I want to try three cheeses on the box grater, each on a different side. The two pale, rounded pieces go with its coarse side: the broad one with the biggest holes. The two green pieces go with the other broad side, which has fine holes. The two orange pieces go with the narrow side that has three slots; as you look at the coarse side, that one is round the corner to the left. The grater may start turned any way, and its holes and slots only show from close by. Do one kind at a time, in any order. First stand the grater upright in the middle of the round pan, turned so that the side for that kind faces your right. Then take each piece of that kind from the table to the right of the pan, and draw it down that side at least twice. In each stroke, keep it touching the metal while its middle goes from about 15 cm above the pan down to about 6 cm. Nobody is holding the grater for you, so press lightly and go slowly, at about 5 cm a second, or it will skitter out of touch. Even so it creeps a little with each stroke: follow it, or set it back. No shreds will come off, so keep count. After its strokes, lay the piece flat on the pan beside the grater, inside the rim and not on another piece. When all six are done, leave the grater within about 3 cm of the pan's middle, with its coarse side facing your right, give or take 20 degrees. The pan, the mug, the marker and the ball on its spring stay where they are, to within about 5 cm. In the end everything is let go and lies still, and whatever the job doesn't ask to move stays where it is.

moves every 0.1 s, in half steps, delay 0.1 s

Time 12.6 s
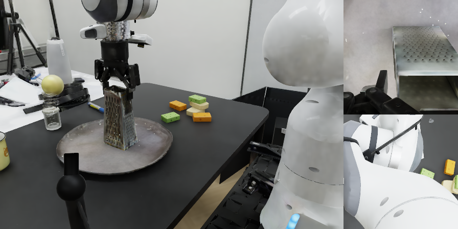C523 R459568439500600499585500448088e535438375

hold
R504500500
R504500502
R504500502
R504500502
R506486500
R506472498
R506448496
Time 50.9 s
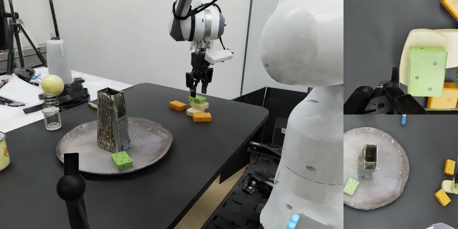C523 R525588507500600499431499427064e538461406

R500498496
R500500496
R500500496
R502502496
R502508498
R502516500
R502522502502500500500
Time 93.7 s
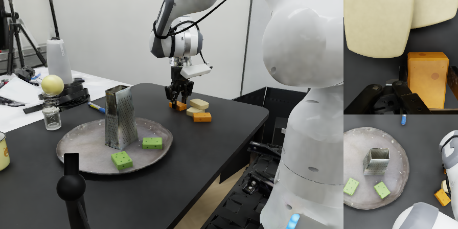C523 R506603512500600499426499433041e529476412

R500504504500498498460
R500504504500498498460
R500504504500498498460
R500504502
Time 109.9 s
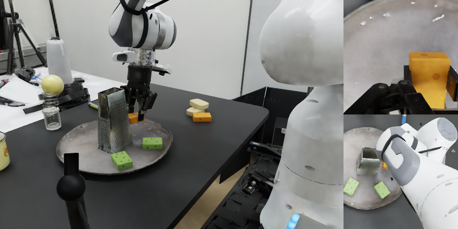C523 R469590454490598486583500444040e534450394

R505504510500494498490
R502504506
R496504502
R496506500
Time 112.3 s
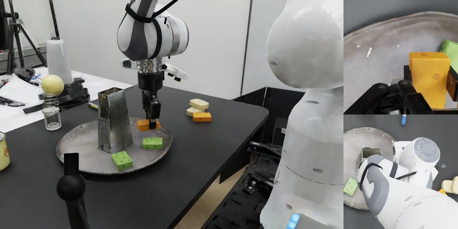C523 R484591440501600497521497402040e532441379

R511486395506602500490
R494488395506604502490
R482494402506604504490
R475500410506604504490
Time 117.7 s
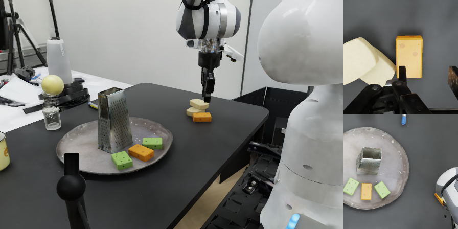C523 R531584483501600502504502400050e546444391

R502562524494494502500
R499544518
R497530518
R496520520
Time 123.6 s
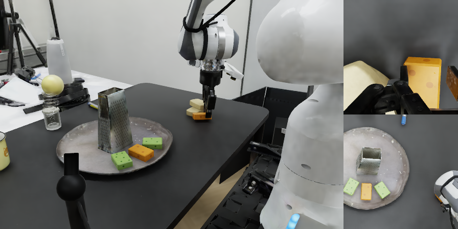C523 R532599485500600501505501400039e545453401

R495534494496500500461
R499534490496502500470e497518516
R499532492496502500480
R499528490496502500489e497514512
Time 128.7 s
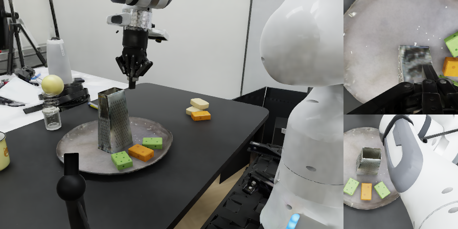C523 R467563452491598485585500448000e538439380

R523512516498528494540
R544522528499552490540
R559530537499568488540
R569536544501580486540
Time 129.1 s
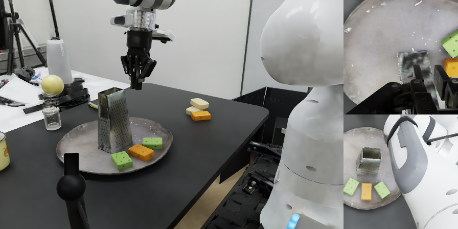C523 R473564455492599485571495430028e538440381

R568540550503586486540
R566542550503588486540
R564544549503588486540
R562544549505588486533
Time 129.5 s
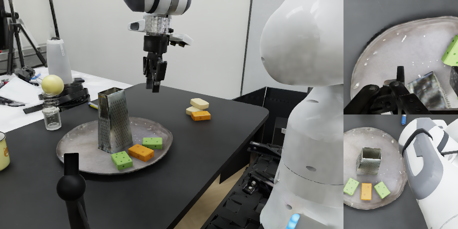C523 R486569461493599487532490406063e540440382

R562546551505588486525
R562546551505588486516
R562546551505588486508
R562546553507588489500
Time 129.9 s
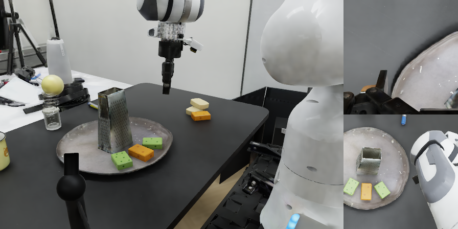C523 R497574468495599490485489402088e540441384

R562546553507588489500
R562546553507588489500
R562546553507588491500
R562546555507590491500
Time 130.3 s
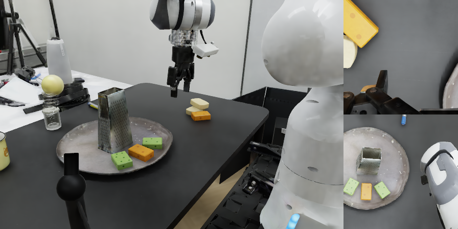C523 R509579475497600493441493419088e540443387

R562546555509590491500
R560548557509588493500
R555552559509588493500
R549562558508572495500
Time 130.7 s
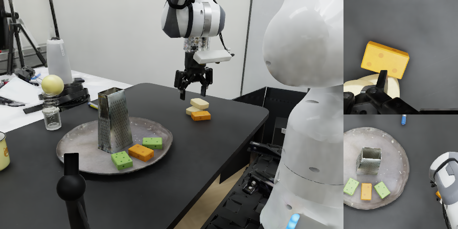C523 R520584480498600496411497455088e539446391

R545572558506556495500
R532574551506532495500
R522574546504516494500
R509564535504506496500
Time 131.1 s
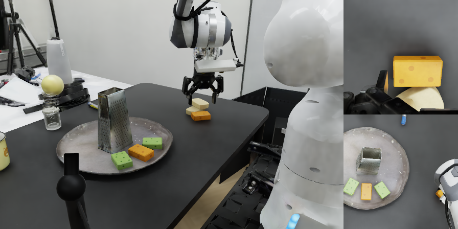C523 R527593484499600498403499477088e537450396

R502556526
R498538524
R494526522
R492516523
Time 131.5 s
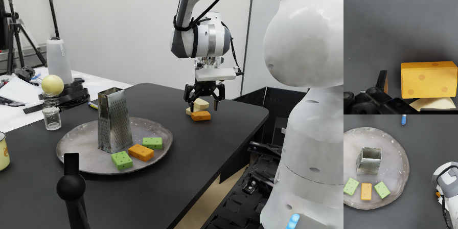C523 R529598484501600498402500479088e536454399

R492512523
R492510521
R492512521
R493512517
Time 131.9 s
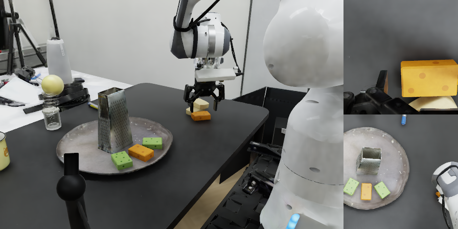C523 R528598486500600499402500479088e535455399

R495512512
R499508508
R502502504
hold
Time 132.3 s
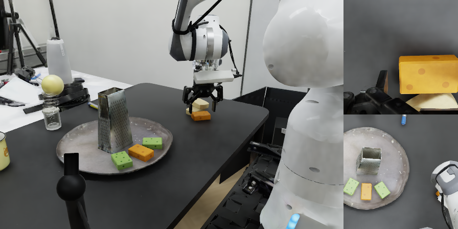C523 R527600487501600500402501479088e535456401

R500496498
R500496496
R498496496
R500496496
R500496496
R500496496
R500496496
R500496496
R500496496
R500496496
R500496496
R500496496
R500498496
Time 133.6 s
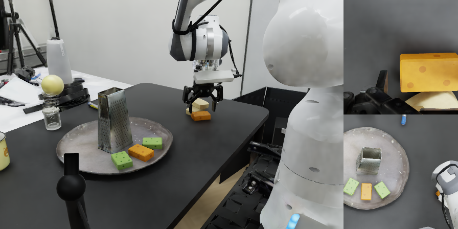C523 R527600488500600500402500478088e535456401

R500498494
R502500494
R502500494
R500500494
hold
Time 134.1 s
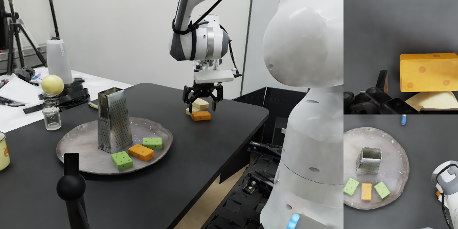C523 R527600487500600500402500478088e535456401

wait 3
R500506502
R498514502500498500500
R498522504500496500500
R496528506
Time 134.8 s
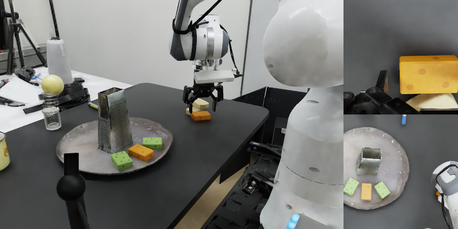C523 R527600487500600499403500477088e535456401

R497534508
R499538510502498500500
R501534512
R503528512
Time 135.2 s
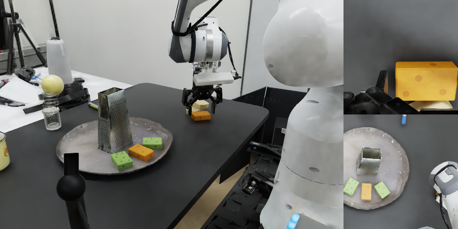C523 R527602485501600498403500476088e535457401

R503518514
R503512512
R501512514
R501512512
R501512512
R501512512
R501512512
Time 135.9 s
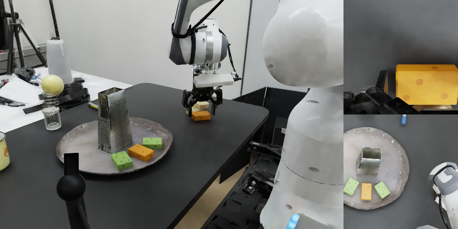C523 R527603486501600499403500475088e535457402

R501512510
R501512508502500500460
R502508506500500500460
R500504506500500500460
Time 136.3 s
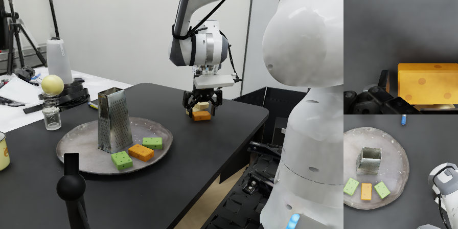C523 R527604486500600500403500476075e535458402

R497500508500500500460
R497498508500500500460
R497498508500500500460
R498498506500500500460
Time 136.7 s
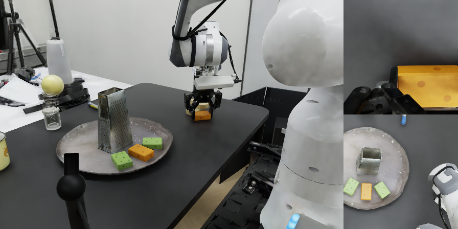C523 R527605486500600500403500476067e535458402

R500498504
hold
hold
hold
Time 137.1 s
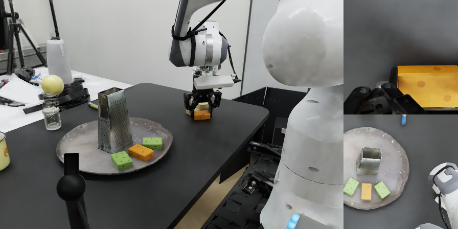C523 R527604487500600500403500476067e534458402

R500486494
R501472488
R484468475498476500490
R467464463498452500490
R446468451498428500490
R435472439498414498490
R433478432498408498490
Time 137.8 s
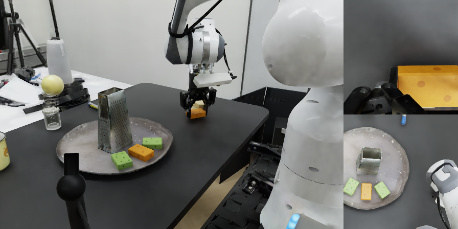C523 R519602485499600500414500449067e534457401

R437480433498406498490
R457490442500424498490
R476500454500444498490
R495508465502466496490
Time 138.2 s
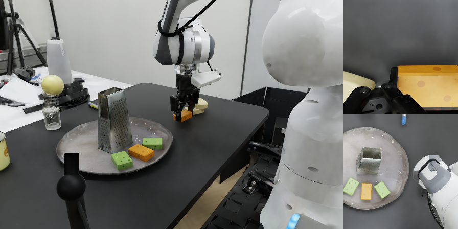C523 R509602479499600499441498420067e534455400

R506516474502480496490
R512512479502488496490
R512508481502492498490
R509504483504494498490
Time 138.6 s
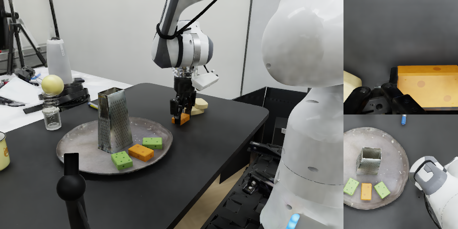C523 R509604477499600498446498416067e534456400

R509500485504496498490
R507500485
R505498484
R505498484502496496521
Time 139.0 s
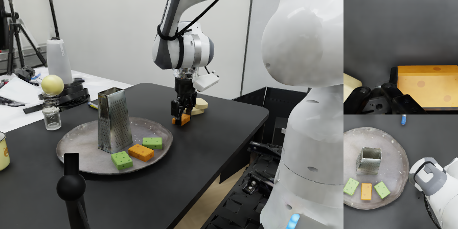C523 R509604477499600499446499416067e534456400

R505498484502496498521
R505496484500498498521
R503494488500500498515
R502490496500502500507
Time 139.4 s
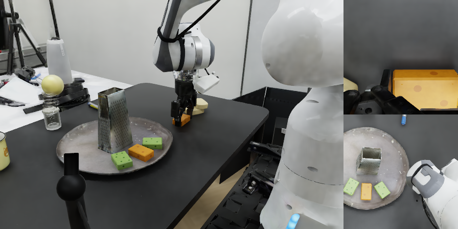C523 R510605475500600500449500414088e534455400

R500490500
R500494502
hold
hold
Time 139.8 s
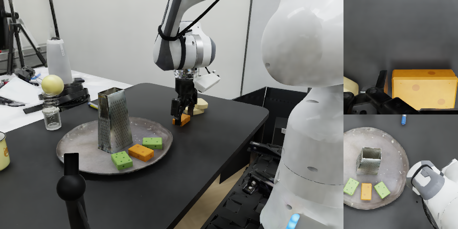C523 R510604475500600500448500415088e535454399

hold
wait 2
R500490500
R500476500
R500462500
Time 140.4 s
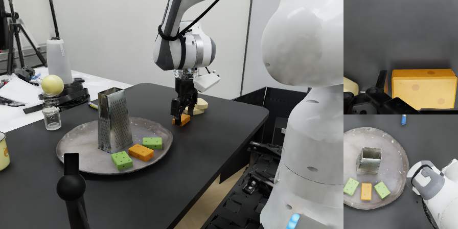C523 R510603476500600500448500415088e535454398

R500452498
R502460498498474498500
R504472496498448498500
R504486496498428498500
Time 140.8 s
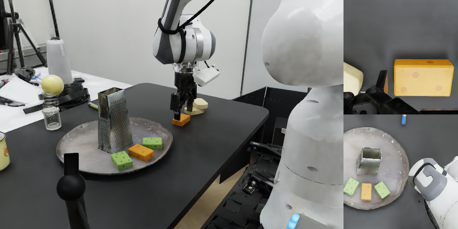C523 R509598476501600501455501411088e536452397

R506496496498418500500
R506498498496412500500
R506498500496410500500
R504498502496408500500
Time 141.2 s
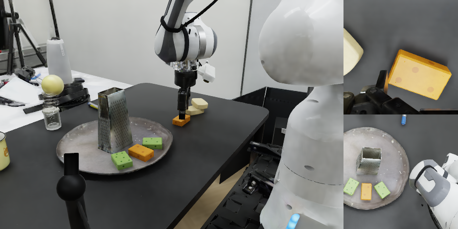C523 R510598476501600501495501400088e540451398

R502498504498408500500
R499498508498408500474
R499500508498408500474
R499500510498408500477
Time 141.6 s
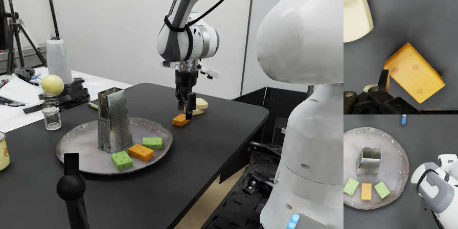C523 R510597476501600501539500408076e543451399

R499502510496410500486
R497502512496410500495
R497504514496408500500
R495506514498434502500e522514520
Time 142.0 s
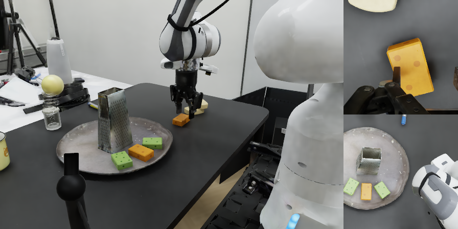C523 R511597476501600501575500434061e547451399

R495508514498460502500e516516519
R495512512496480502500
R495512510496488500500
R493514509496490500500
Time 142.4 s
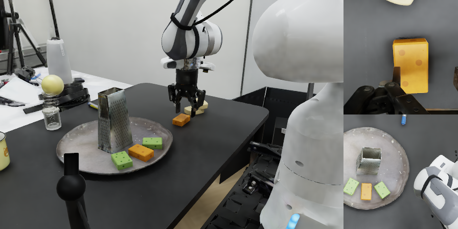C523 R511596476501600501583500445061e549451400

R493512511496492500500
R493512511498494500500
R495510510
R498506506
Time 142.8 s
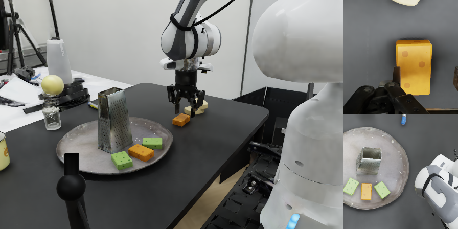C523 R510597477501600500585499448061e549452401

hold
hold
R500496498
R500496496
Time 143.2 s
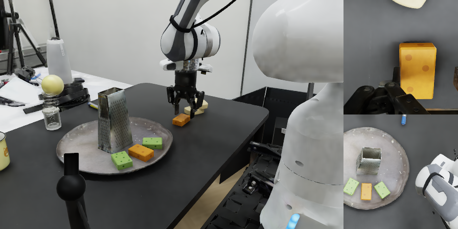C523 R510598478501600500585499448061e549453402

R500496496
R500496496
R502496496
R504496498
R504496498
R504496498
R504496498
R502496496
R500496496
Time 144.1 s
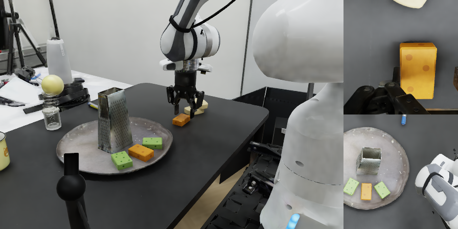C523 R510598478501600500585499448061e548453402

R500498496
R500500494
R502500494
R502500494
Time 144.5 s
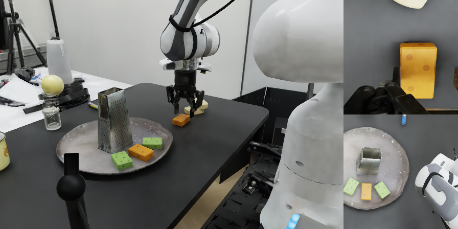C523 R510598478501600500586499448061e548453402

hold
hold
hold
hold
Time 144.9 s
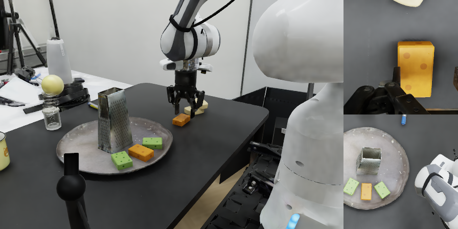C523 R511598477501600500586499448061e548453401

hold
R496502506500500502514
R491502511500500502514
R489502515500498502511
R486502519
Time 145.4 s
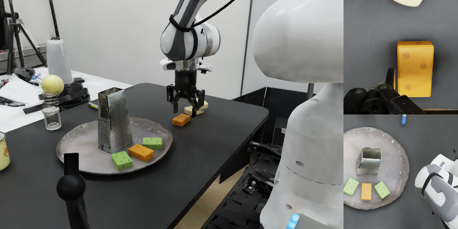C523 R511598477501600500585499448076e548453401

R486502519
R486502519
R487512517
R489522517
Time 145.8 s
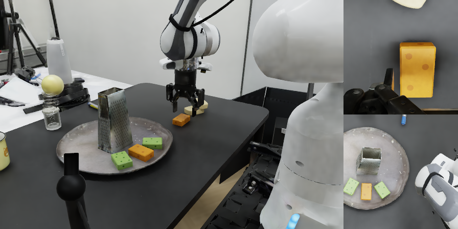C523 R510597478501600501585499448076e548453401

R488530519
R488538521
R488544523
R488546525
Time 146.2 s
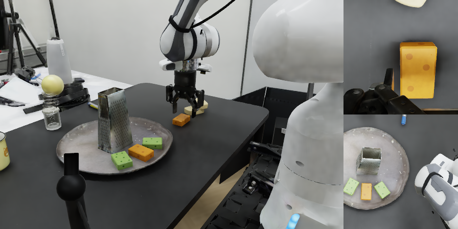C523 R510599478501600499585499448076e548454402

R488538523
R490530521
R490520519
R493512517
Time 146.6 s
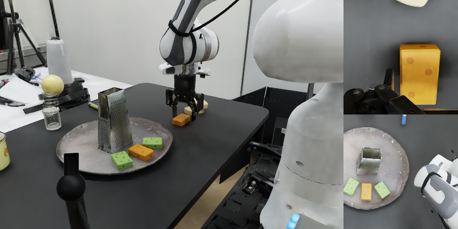C523 R510602478501600498585498448076e548455404

R493512517
R493512517
R493512517
R493512517
R493512517
R493512517
R495512514502498500460
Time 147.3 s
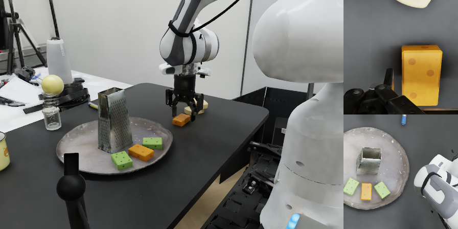C523 R509602478501600499585499448076e548456404

R495510512502498500460
R498506506500498500460
R500502504500500500460
R500498502500500500460
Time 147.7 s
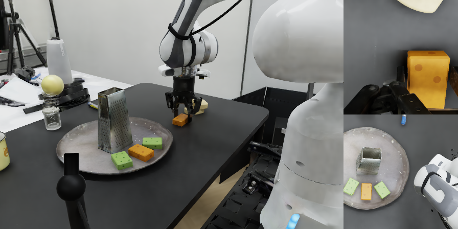C523 R509604480500600500586500449045e548457405

R500496500500500500460
R502496498500500500460
R502496498500500500460
R502496498500500500460
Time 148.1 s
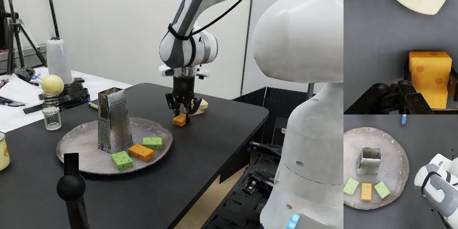C523 R509604480500600500586500449041e548457405

R502496498
R502496498
R502496498
R502496498
R502482496
R502466496
R503440492
R503418488
R504410480
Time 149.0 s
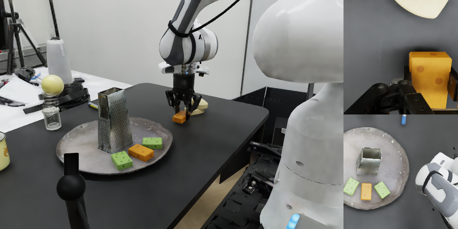C523 R509599482501600502586500449041e548455403

R504412474
R496410470492500503490
R491410467488500505490
R458406452485500509490
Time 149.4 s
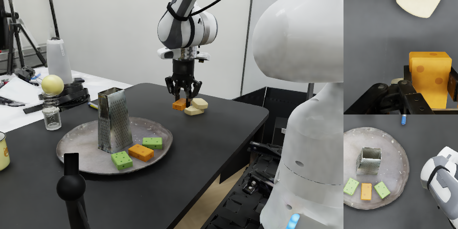C523 R508586482501600501586499449041e548449397

R428402442483500511490
R394412427481500513490
R372422417481500513490
R362434415481502511490
